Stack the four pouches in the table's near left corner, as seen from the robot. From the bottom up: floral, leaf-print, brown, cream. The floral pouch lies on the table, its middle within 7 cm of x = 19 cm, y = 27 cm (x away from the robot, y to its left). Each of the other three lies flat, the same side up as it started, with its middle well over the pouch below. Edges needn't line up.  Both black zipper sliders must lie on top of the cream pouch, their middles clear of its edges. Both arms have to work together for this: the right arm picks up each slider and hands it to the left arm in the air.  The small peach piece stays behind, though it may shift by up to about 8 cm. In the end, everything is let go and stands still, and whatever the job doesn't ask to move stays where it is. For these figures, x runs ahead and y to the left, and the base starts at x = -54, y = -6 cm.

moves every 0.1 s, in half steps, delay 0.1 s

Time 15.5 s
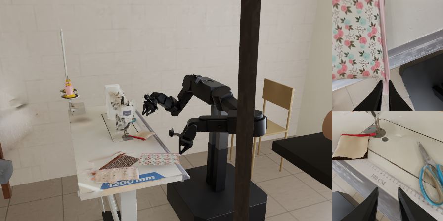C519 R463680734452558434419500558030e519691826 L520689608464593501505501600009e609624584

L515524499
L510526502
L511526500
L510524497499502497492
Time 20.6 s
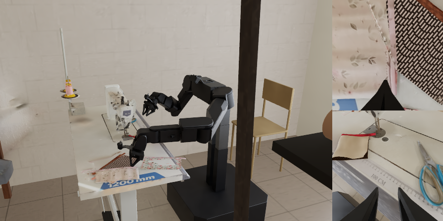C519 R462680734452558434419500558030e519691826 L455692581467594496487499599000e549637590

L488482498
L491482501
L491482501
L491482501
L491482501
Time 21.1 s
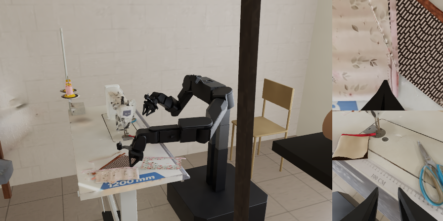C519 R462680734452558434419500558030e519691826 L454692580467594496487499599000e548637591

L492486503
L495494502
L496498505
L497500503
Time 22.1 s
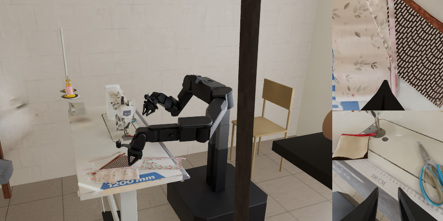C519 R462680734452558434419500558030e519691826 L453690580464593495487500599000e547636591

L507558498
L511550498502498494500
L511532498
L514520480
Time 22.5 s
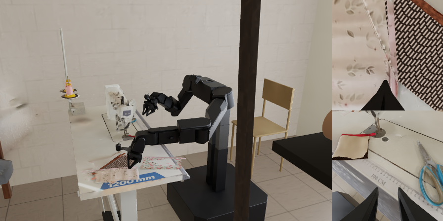C519 R462680734452558434419500558030e519691826 L452695580464593496488500599000e547638592

L519520462
L529522447501496496500
L537524439500492494500
L547526439500492494500
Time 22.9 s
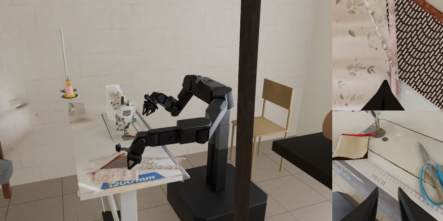C519 R462680734452558434419500558030e519691826 L452694578463593497492500600000e547638591

L559526437500490494500
L564526439500492494500
L562526451500494496500
L556526461501496496500
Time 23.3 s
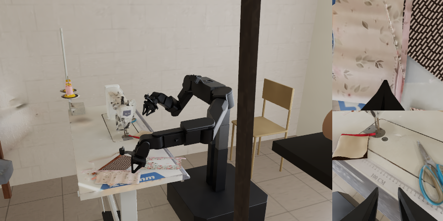C519 R462680734452558434419500558030e519691826 L460695568464593495488501599000e552637589

L557528469502498494500
L541528482502498494500
L527528496502500494500e517520496
L518528505504500495500e509520499
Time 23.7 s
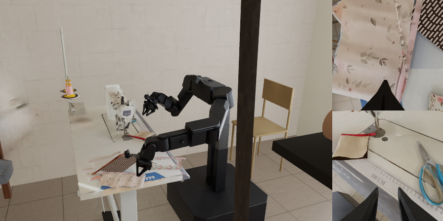C519 R462680734452558434419500558030e519691826 L465695563464593494487501599000e557637587

L515510506504500495500
L513490505
L510472506
L507456503
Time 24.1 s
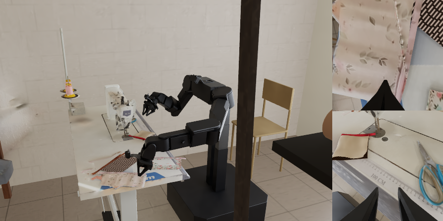C519 R462680734452558434419500558030e519691826 L467694563467594495487500599000e557637587

L504464500
L503484499
L506502502
L506502502
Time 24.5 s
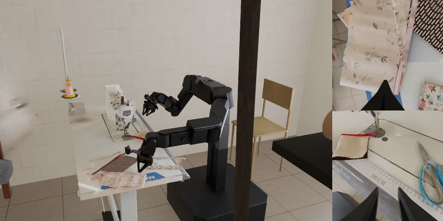C519 R462680734452558434419500558030e519691826 L467689563466594495487501599000e558635587

L506504502
L506504502
L506504502
L504502501
hold
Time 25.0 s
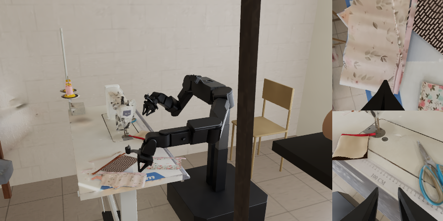C519 R462680734452558434419500558030e519691826 L467689563466594495487500599000e559635586

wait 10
L503500493490512505535
L505498487481524510535
L512500479477526508528
L515502478476526508508
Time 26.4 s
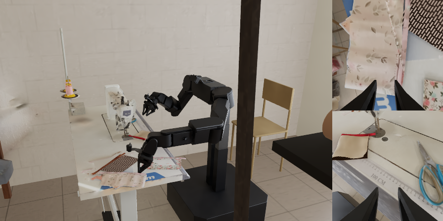C519 R462680734452558434419500558030e519691826 L467688562460591492498508600030e561635586

L511502483476528508500
L510500487477528508500
L508498484477528508500
L508496484477528508500
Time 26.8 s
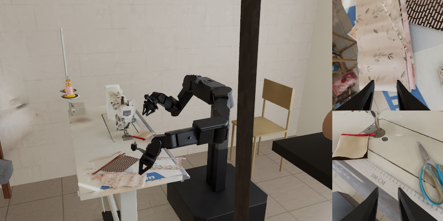C519 R462680734452558434419500558030e519691826 L469688558450586486520527594034e566633584

L508496484477526510500
L507492483477526510500
L508492486477528510500
L504492484477528510500
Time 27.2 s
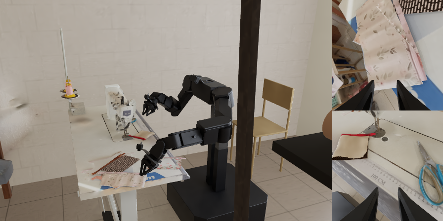C519 R462680734452558434419500558030e519691826 L471688555442580483533542584034e570632583

L504492489477528510500
L503492486477526510500
L504496489479528511500
L504498489477528510500
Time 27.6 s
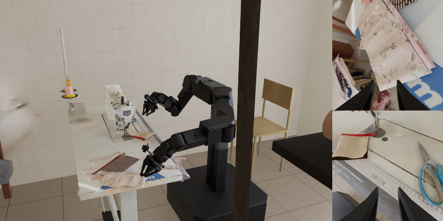C519 R462680734452558434419500558030e519691826 L472688553431571484546560565034e574631583

L505500487477526508500
L505502491479528509500
L504506491477528510500e511510498
L508510490477526508500e513512499
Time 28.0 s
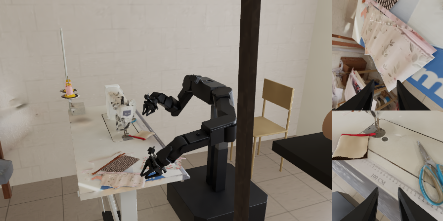C519 R462680734452558434419500558030e519691826 L472688550423563487553574543034e576631582

L509516493482526508500
L506512490477528508500
L510516487477526508500
L515526482478524507500
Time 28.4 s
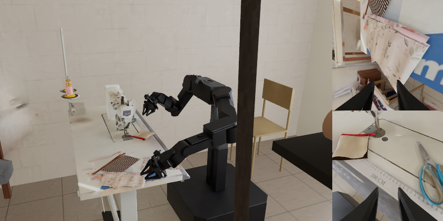C519 R462680734452558434419500558030e519691826 L471687551416554495552583522034e578633582

L518524477487510501500
L516520470487508501500
L512514475480520507500
L512518475487510501500
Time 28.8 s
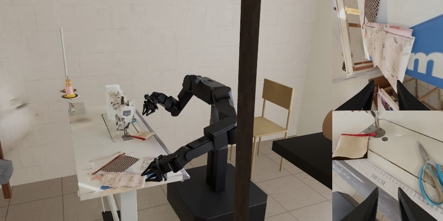C519 R462680734452558434419500558030e519691826 L473688550412547503547588501034e578634582

L513522477496498494500
L502508490
L501504492
L501504492
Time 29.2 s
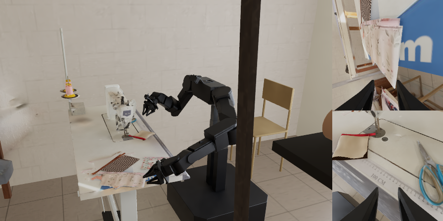C519 R462680734452558434419500558030e519691826 L474691548413549502549587499034e577635582

L501504492
L499504491
L497502497
hold
L497500503
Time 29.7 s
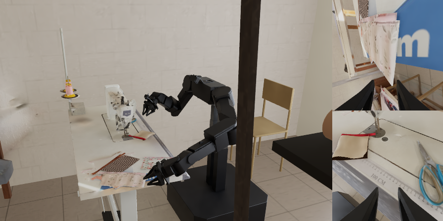C519 R462680734452558434419500558030e519691826 L475692547413549501549587500034e577635582

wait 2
L480508501
L463516501
L451522500
L454524497
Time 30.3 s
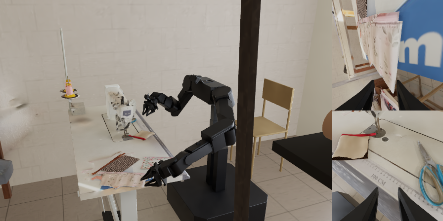C519 R462680734452558434419500558030e519691826 L470694547413550502550587499034e573636583

L478516489
L499508485
L509504488
L511502487
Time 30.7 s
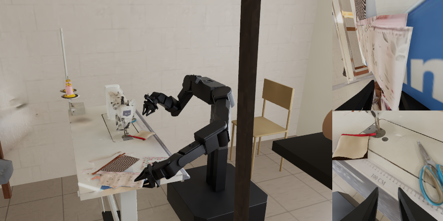C519 R462680734452558434419500558030e519691826 L464696548413549503549587499034e565639585

L510502491498498499466
L510502491498498499466
L509502493500498500479
L508508497501498498486
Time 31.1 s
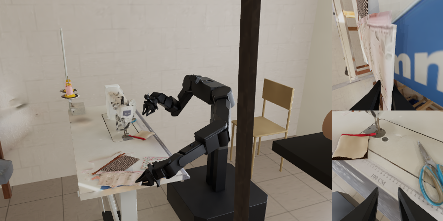C519 R462680734452558434419500558030e519691826 L464694547412548502548588498014e566638585

L507510498501500498487
L506510500501500498487
L500466500501498513490
L493422502501500530490
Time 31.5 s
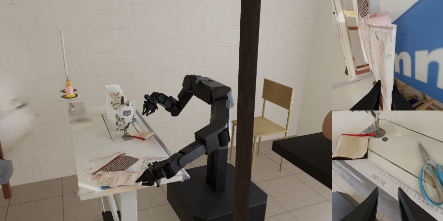C519 R462680734452558434419500558030e519691826 L464693547411546501546589499013e567638584

L487392506502502539488
L482394512502502539493
L482434519501504524500
L484470519500506511500
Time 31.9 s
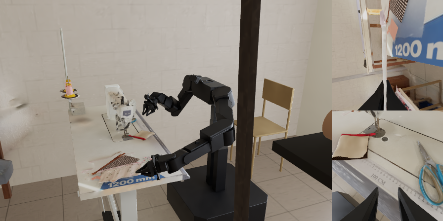C519 R462680734452558434419500558030e519691826 L464676545404526500526596500002e572637583

L485484516500504506500
L486484514500504506500
L486484514500504506498
L486484514500504506498
L489488511
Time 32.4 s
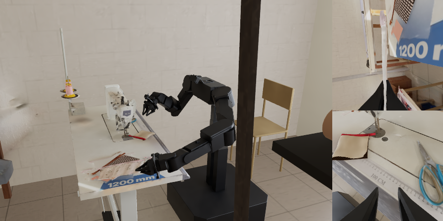C519 R462680734452558434419500558030e519691826 L464675545403525500525597499002e573637583

L492492510
L493494508
L493496506
L496496505
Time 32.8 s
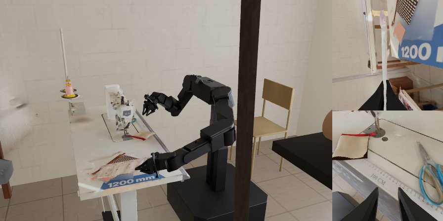C519 R462680734452558434419500558030e519691826 L463675546403524501524597499002e573637583

L497496503
hold
hold
hold
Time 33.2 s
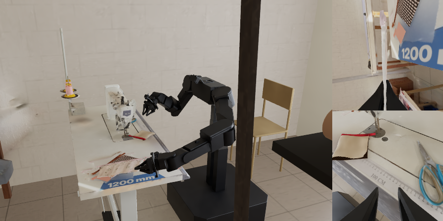C519 R462680734452558434419500558030e519691826 L463675547403524502524597499002e574636583

L526500516500506500498
L550500532500512500498
L567504537501514498498
L575512527501510496498
L571510538501512498498
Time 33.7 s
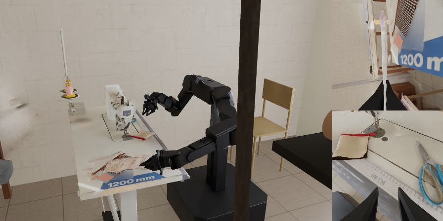C519 R462680734452558434419500558030e519691826 L472673553403523509523597497002e583635582

L564512546501514498498
L566514545501516496498
L569512544501516496498
L567512537501512496498
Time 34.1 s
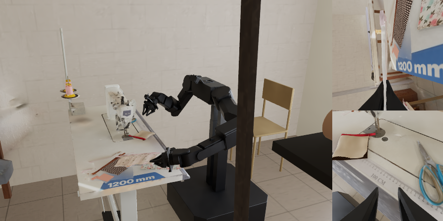C519 R463680734452558434419500558030e519691826 L483672562405522520521598494002e594632582

L569516538501512496498
L570516542501514496498
L568516541502514494498
L569516538500512494498
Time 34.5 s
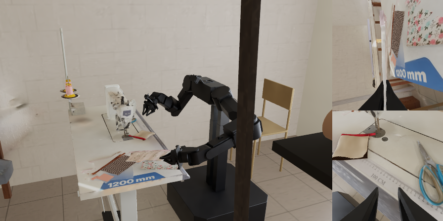C519 R463680734452558434419500558030e519691826 L495673570407523529521597492002e603628583

L570516540500512496498
L564520535501512496498
L550538526499508491498
L538552519498506489498
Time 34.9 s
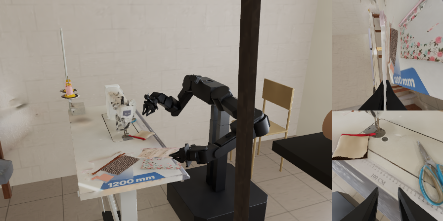C519 R463680734452558434419500558030e519691826 L504674576409523536520597490002e609625585

L530564512494504476516
L526572499489500468516
L517560494488498470514
L515558495489498468500
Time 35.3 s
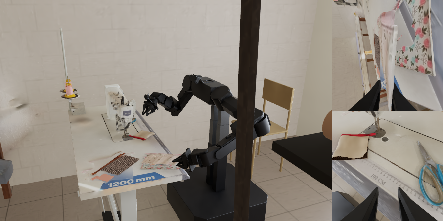C519 R463680734452558434419500558030e519691826 L509688577417542536539591483016e610625585

L521528491494500483500
L527502491
L537490482497500497500
L544484474495496490500
